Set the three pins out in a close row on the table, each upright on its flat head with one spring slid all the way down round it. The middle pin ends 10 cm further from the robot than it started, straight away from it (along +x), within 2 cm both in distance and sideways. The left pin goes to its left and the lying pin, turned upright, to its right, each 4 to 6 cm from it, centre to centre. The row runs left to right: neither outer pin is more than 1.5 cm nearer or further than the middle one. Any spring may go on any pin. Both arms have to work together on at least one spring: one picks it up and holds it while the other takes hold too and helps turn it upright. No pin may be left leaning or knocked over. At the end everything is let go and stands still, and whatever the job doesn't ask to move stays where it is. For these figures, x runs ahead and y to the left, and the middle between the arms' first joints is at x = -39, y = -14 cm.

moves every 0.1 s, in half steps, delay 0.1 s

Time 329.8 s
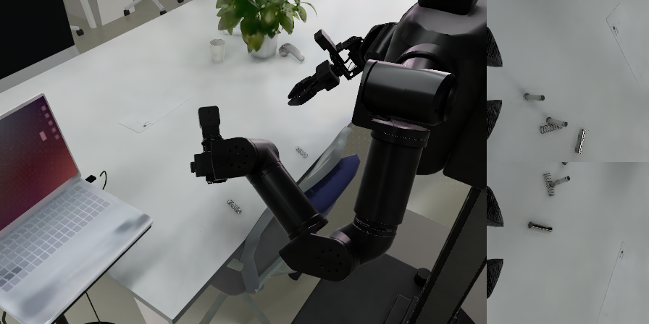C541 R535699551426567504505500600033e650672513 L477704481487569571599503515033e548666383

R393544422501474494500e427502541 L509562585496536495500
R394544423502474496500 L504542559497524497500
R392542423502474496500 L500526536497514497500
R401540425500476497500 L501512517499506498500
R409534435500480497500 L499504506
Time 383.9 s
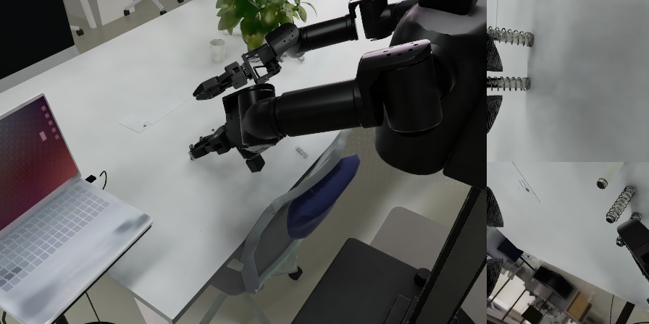C541 R463697556412540475484424438032e597633558 L460728526427560533458500409023e510635437

R558514489492496478500 L512482496
R586522479488492466500 L517474492
R609522476485492459500 L516456495506506495500
R621524474485494453500 L512440498511510491500
R627526472487494452500 L492418509519516482509
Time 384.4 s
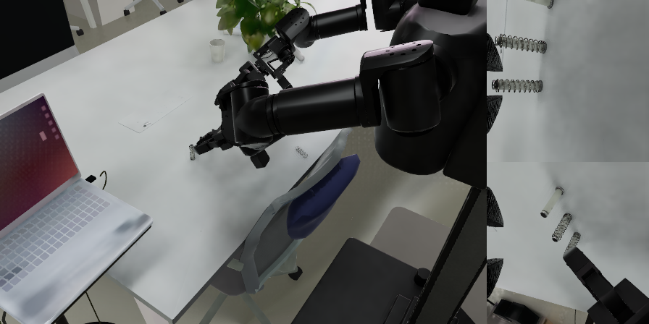C541 R484703551428560465464425444032e605629565 L464721524430561537456504410023e505630432

R625528474488494450500 L484408521527522476509
R625530474490496449500 L459402525533524468507e466446404
R625532474491496448500 L453410531537530463500e476456416
R617538473492498445500 L440424531537528460500
R609544476495500443500e488518489 L436442529533528461500
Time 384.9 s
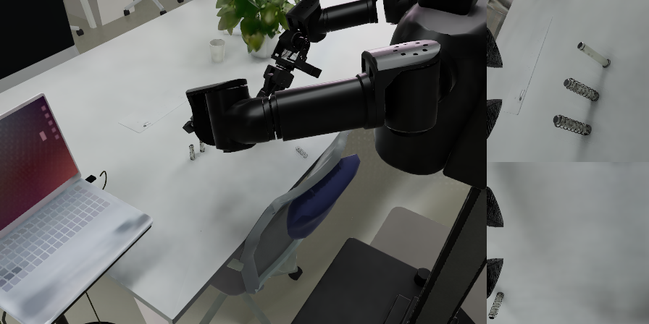C541 R515710544461581456437442449032e613627570 L461703531457564564443536426031e497618414

R598550478498498437500e467524475 L444466522526522469500
R587556474497500436500 L449480520521516475500
R570552479502500442500 L473496514513512482500
R566548486504500448500 L479502506506506488500
R545534489504500463500 L491506502501504494500
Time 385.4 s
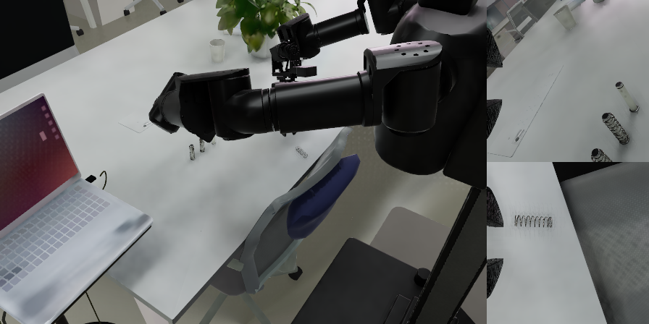C541 R541723539513588455415487450032e603632563 L450694537491554584445567450032e497616421

R528524493502500477500 L496506501
R513512497502500490500 L502506499
R505506496 L504504499
L504504499
L504504499
